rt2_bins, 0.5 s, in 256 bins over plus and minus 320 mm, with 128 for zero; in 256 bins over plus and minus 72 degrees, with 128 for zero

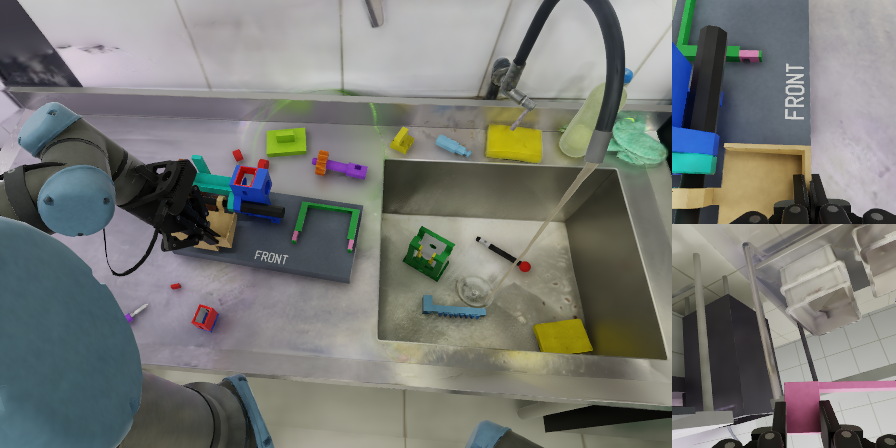R -319 223 318, 21 83 -51, -92 35 19, 25. L 398 294 339, -4 -46 -89, -100 6 2, 5. Camera 73 10 1020, 47 8 -88, 9 -100 -4

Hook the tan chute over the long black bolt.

0 128 128 128 128 128 128 255 128 128 126 128 128 128 254
